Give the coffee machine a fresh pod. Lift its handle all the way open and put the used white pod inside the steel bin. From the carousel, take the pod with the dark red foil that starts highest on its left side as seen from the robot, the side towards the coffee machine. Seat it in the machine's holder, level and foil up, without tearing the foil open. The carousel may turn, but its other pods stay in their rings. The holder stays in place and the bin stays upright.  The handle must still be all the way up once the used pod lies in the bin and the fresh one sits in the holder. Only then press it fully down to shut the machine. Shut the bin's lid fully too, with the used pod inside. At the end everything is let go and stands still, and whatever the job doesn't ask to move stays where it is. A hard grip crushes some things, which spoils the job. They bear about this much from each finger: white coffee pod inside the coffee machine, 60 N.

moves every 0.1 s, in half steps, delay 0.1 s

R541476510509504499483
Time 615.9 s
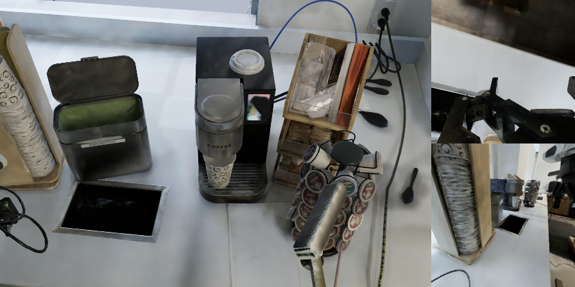C549 R372714369493600493402492480088e402625258

R581454519520506499483
R620430529529510499467
R640414528535510499481
R646406524537510500466
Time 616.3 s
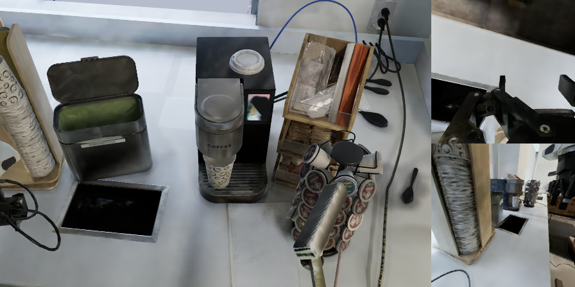C549 R382709373493600500402494484063e403626255

R643408521538510498482
R640414522538508498467
R637418523536508497482
R639424525534508496466
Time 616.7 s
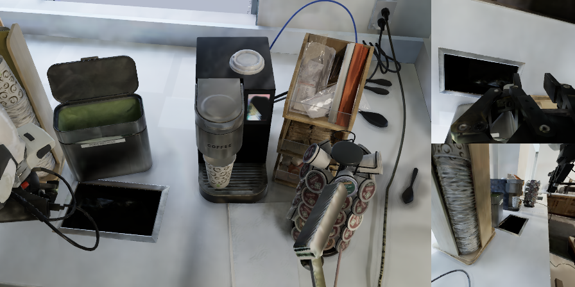C549 R403696378494598518401496489029e403629246

R641424529534510496481
R643426531535510494480
R644428534535510494495
R646432535535510494500
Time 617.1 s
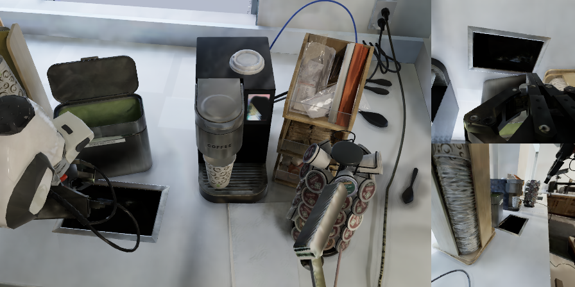C549 R427685384496593537400498496000e403631243

R646436535535510494500
R649440538535510494500
R651446543535510494500
R651450548532510496500
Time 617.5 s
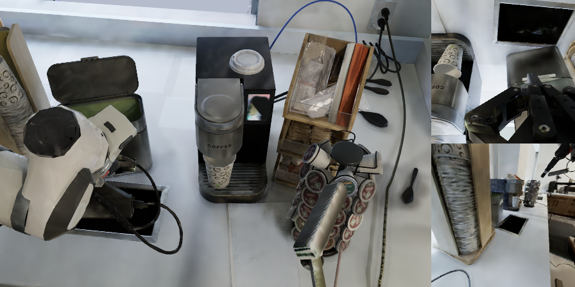C549 R446677388500585552400499501000e405631242

R649452553531510497500
R631454555529508499500
R614456554526506500500
R587462548522504500500
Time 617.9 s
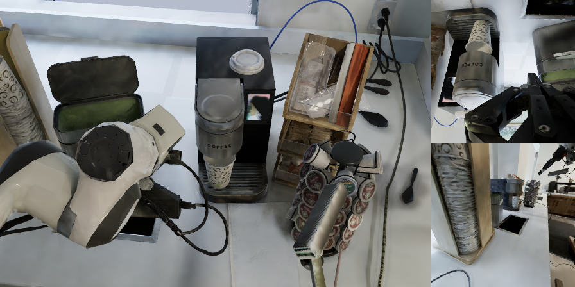C549 R468672393506576565400501508000e409630246

R565468541517502500500
R537474530513500501500
R518480520508498501500
R507484516506498500500
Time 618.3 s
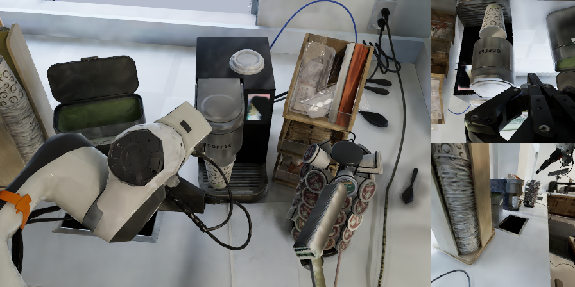C549 R478669397508571570401501511000e413628251

R504484512
R502486512
R503486510
R503490510
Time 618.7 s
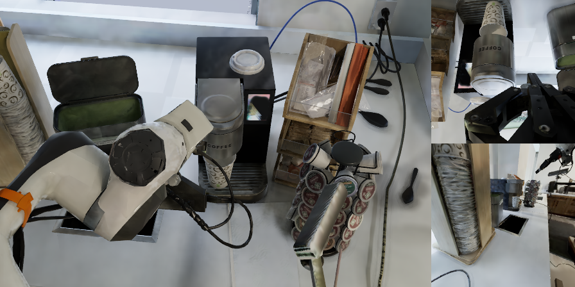C549 R478668398508570571401500510000e413628251

R504494506
R502498505
hold
hold
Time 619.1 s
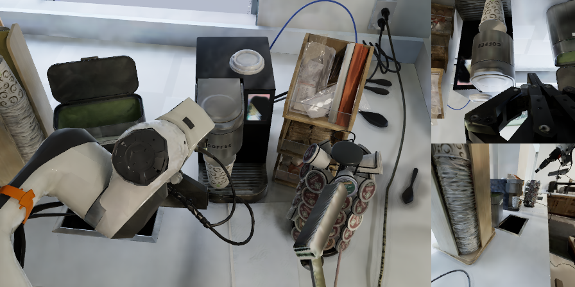C549 R478667399507569572400500510000e413628252

hold
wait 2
R512522513505512498500
R525544529512526498500
R524556531512528498500
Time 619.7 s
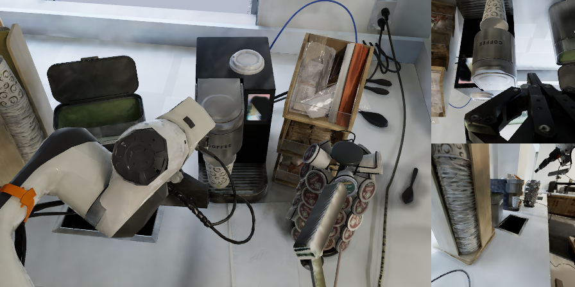C549 R479667400509568573401501512000e413627253

R525578534512534498500
R527582535512540498500
R523568529511536500500
R524572531512538498500
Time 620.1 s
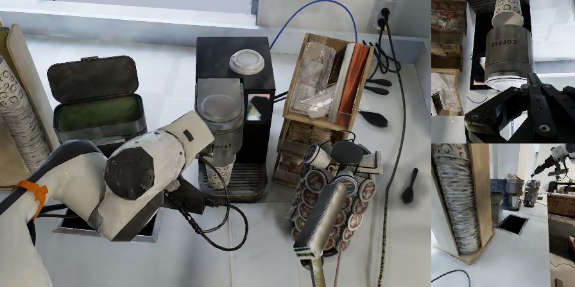C549 R485677408525561575405502530000e412625262

R529572535513540499500
R525562529513534499500
R524558536508526501500
R528552543506518502500
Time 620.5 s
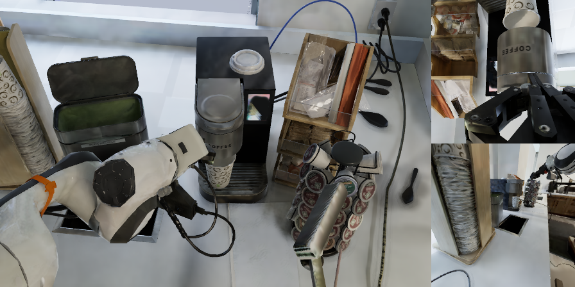C549 R489685413537556574410502544000e411623274

R530534549506512502500
R531520558506508502500
R521500549503504503500
R511484537
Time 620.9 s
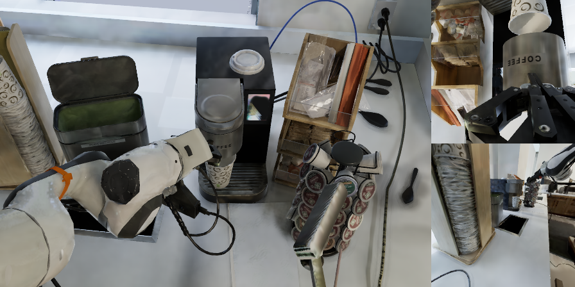C549 R495692420542555573413501549000e413623285

R503468520
R499462508
R495454502
R494444504
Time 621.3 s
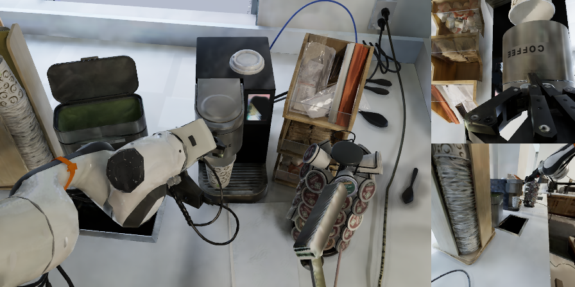C549 R496689422542555572413502549000e413623288

R492430510
R490420513
R492416520
R492418525
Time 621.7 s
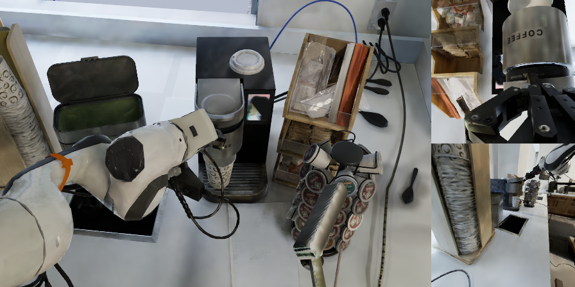C549 R496681422542555573413500549000e412623286

R491430527494496504500
R492444525486492507500
R492460520473484513500
R493468517464478516500
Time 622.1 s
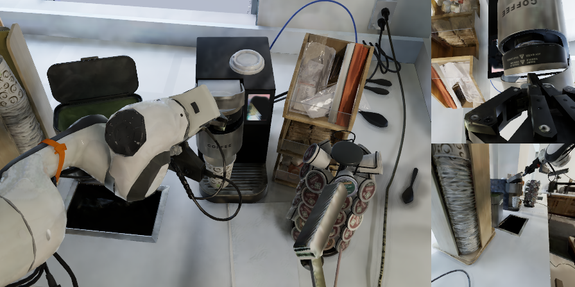C549 R496671426538558572412500547000e411623285

R500476517459472516514
R506482522458470513507
R513494527457468511523
R519504533458468507511
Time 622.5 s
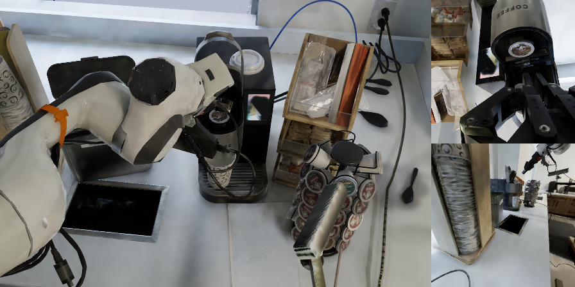C549 R494667426522574563406500533010e413623289

R523512535457468506531
R527516535457468504519
R530518532455468504532
R535518527455468504520
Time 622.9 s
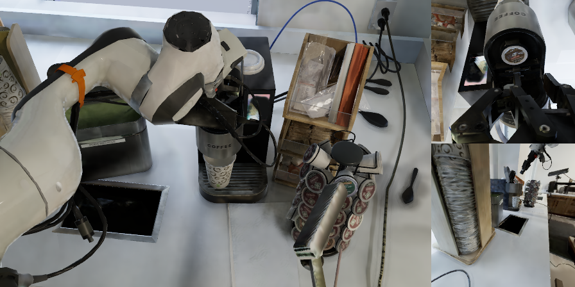C549 R493669431508587549401501514037e416627304

R536528528460476503522
R538534528467484502509
R536532523477492499505
R530530516483498500500
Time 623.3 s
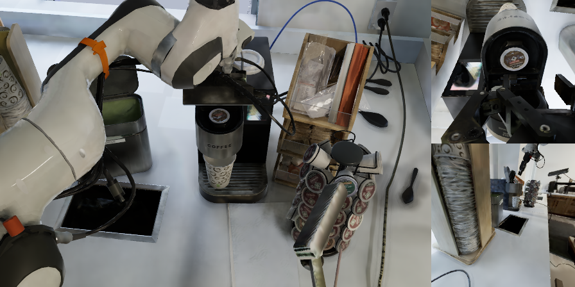C549 R495673435500594533400500499061e422636321

R525524508487502499500
R520516497491504501500
R518512492493506501500
R518512488492506503500
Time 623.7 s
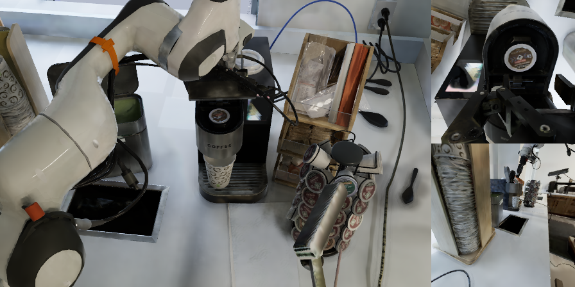C549 R496678440500596528400501497061e426643329

R518512488492506503500
R517514490494508504500
R519514490495508502500
R518510488495508502500
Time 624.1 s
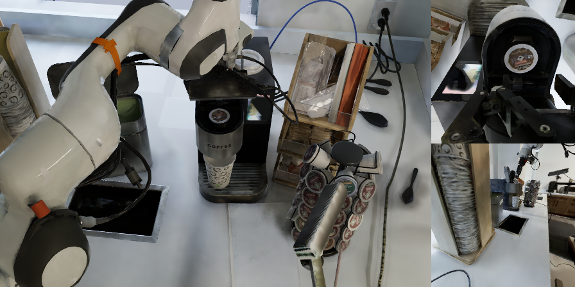C549 R496680441500597526400501496061e427645331

R517504485497508503500
R517500483497508503500
R516498481497508503500
R517496479497508503500
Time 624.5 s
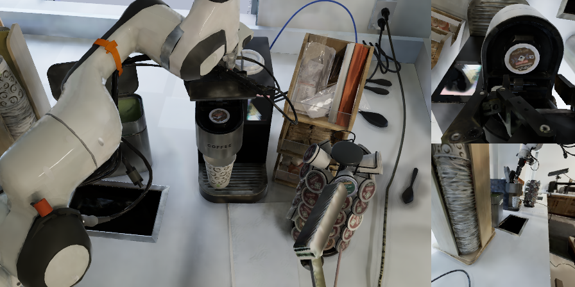C549 R496681442500597525400501496061e427646332

R517498479497508503500
R516498483497508503500
R511500489497508501500
R504500495498506499500
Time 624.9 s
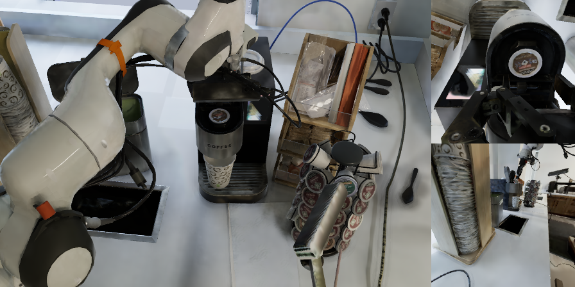C549 R498680439499597525400500498061e428646331

hold
hold
hold
hold
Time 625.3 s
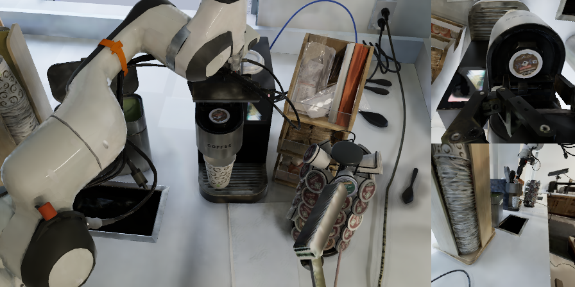C549 R498681439499597525400499499061e429646331

hold
R502518501
R503532503
R502542505
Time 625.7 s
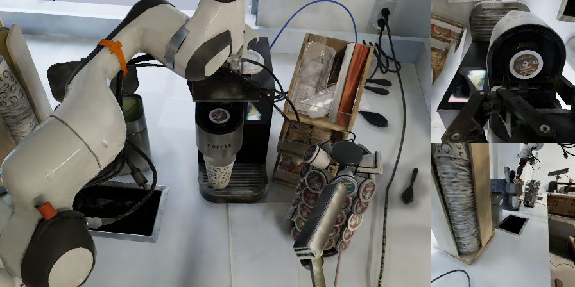C549 R498681439500597524400500499061e428646332

R501544503
R501540498
R499532493
R499524493
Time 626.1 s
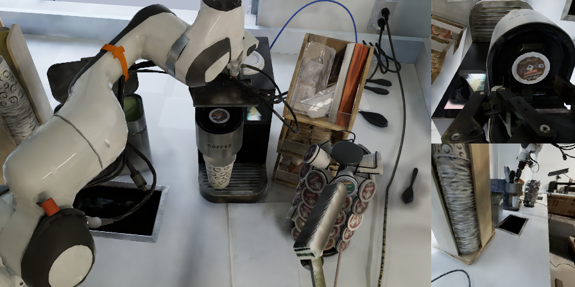C549 R499687441501597523400501500061e428646332

R497520490
R496520490
R496518490
R494514489
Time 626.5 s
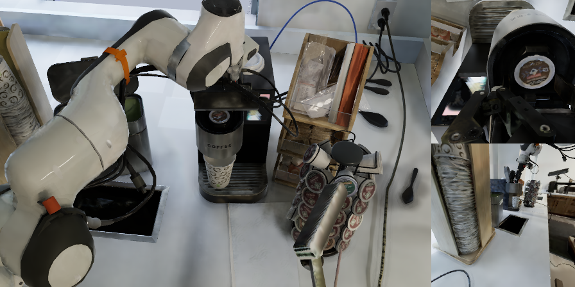C549 R499690441501597523400501501061e428646332

R493508486
R493500486501496503486
R493496486501496503486
R494496487501496503460
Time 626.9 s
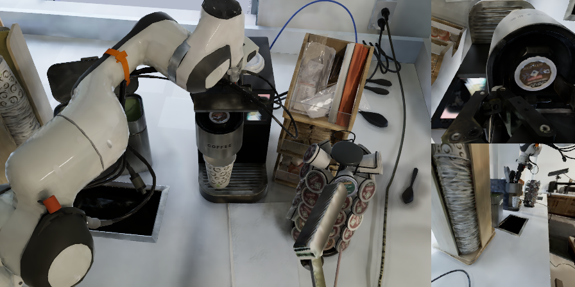C549 R499690442501597523400501500048e427646332

R500504485501498503460
R500506485501498503460
R499506487501498503460
R499504487
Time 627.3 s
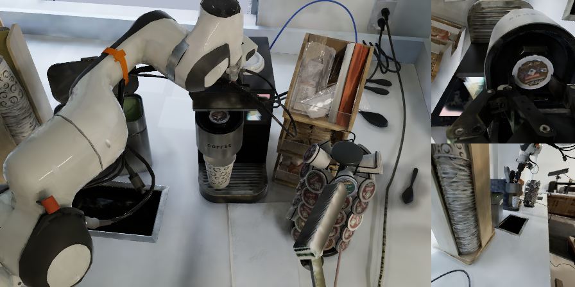C549 R499690441501597523400501500048e427646332

R501504487
R499504487
R497504490
R498504495
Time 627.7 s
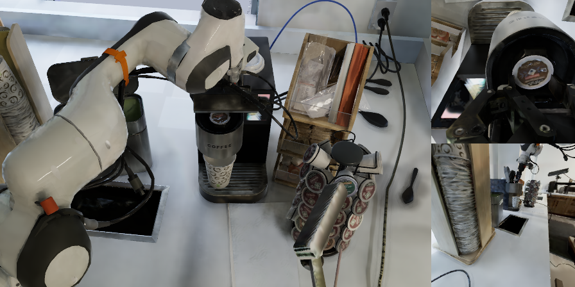C549 R499690440501597524400500500048e427645331

R498504495
R498504495
R498504495
R498504495
